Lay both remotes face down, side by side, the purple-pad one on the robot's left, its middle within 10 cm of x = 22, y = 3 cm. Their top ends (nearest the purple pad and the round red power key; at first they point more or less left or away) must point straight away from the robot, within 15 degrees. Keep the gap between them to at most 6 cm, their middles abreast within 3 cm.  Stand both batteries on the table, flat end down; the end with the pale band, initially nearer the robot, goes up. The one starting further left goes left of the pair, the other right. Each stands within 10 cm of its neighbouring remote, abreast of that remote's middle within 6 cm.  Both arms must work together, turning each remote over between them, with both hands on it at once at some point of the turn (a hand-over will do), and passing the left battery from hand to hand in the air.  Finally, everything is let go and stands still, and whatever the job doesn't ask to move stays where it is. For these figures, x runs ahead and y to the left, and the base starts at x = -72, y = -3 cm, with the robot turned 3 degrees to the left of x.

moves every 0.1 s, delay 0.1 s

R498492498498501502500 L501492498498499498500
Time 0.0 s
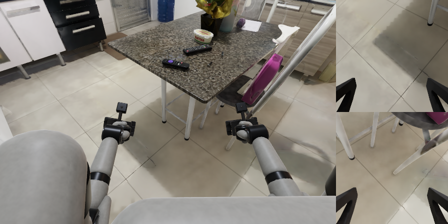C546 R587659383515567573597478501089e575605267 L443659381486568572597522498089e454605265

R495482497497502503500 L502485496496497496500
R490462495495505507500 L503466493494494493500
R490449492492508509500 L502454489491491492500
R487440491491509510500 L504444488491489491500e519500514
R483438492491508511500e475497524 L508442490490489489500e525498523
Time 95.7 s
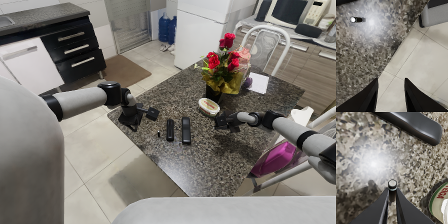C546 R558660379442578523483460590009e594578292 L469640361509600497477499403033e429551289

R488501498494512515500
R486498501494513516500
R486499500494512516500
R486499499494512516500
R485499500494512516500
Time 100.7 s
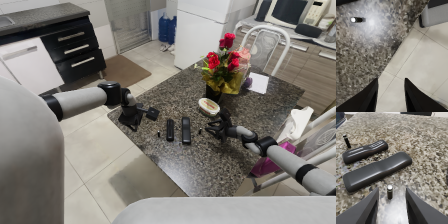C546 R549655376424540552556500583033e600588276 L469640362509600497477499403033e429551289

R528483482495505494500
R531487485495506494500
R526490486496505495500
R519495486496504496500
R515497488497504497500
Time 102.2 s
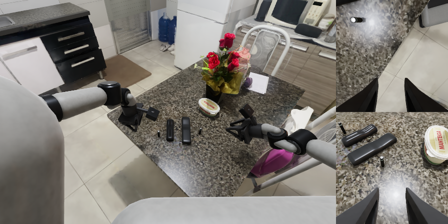C546 R568643367437555555565499576033e618570267 L469640362509600497477499403033e429551289

R498502498
R498502498
R499502498
R500502499
hold
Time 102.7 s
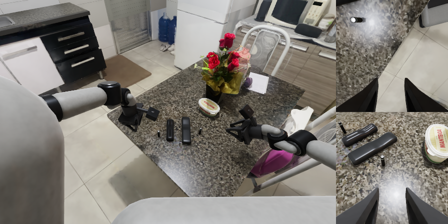C546 R567643366437555555566499575033e618570267 L469640362509600497477499403033e429551289

hold
hold
hold
hold
hold
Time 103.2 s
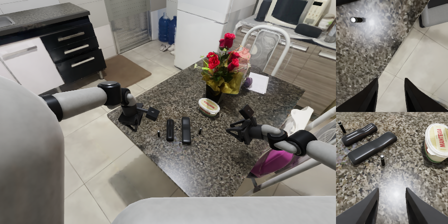C546 R568643366437555555566499575033e618570267 L469640362509600497477499403033e429551289

hold
hold
hold
hold
hold
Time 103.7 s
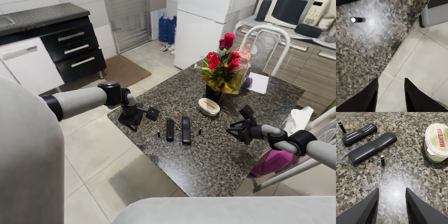C546 R568643366437555555566499575033e618570267 L469640362509600497477499403033e429551289

hold
hold
hold
hold
hold
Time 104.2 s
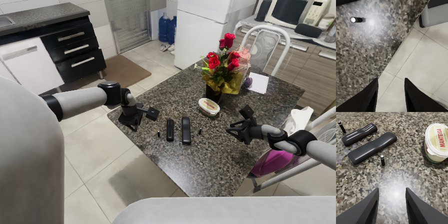C546 R568643366437555555566499575033e618570267 L469640362509600497477499403033e429551289

done
